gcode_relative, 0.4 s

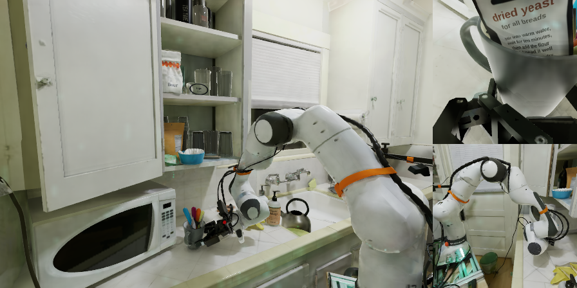R 607 -210 32, 81 46 -38, 49 -87 0, 77. Camera 179 560 541, 39 -91 -10, -92 -39 0

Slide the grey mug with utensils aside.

G91 G1 X-23.7 Y37.7 Z0.1 A-0.1 B0.1 C4.3 S38.0
